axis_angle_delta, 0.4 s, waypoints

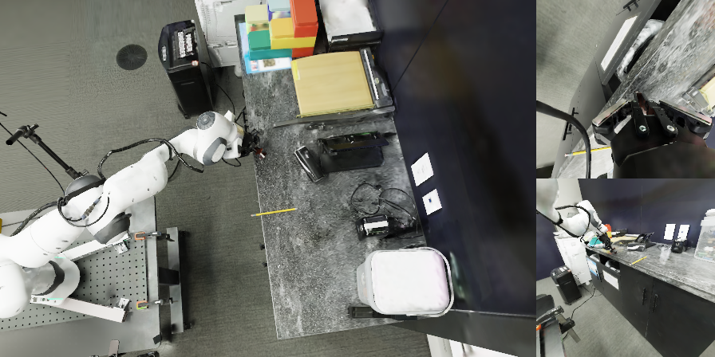R 771 442 33, 45 3 -89, 69 62 37, 11. Camera 768 -132 1427, 3 30 -95, 100 -10 0

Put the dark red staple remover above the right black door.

position: -0.2 -0.2 3.2; rotation: -0.42 0.89 -0.19 0.4; gripper: 0.0
